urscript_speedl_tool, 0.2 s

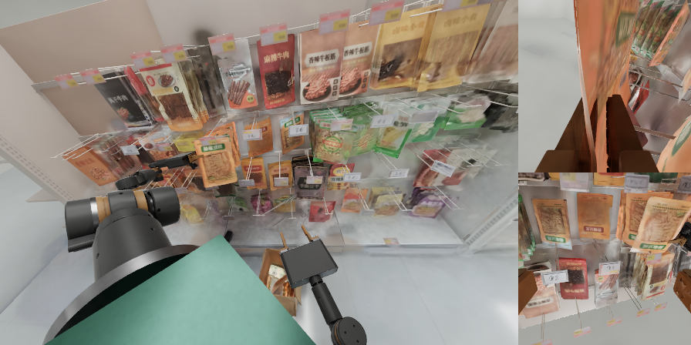R 32 556 340, -26 -5 96, -97 1 -26, 72. L -349 428 717, 99 -10 -7, 10 37 92, 4. Base. Head 49 43. Camera 1356, -10 62 78, 99 16 0

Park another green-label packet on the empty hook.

speedl(in_tool([0.000, 0.000, 0.000, 0.00, 0.00, 0.00]), a=5) # right
rq_move(1) # right
speedl(in_tool([0.002, 0.025, -0.002, 0.03, 0.00, 0.01]), a=5) # left
rq_move(250) # left
set_base([0.000, 0.000, 0.00])
set_head([0.00, 0.00])
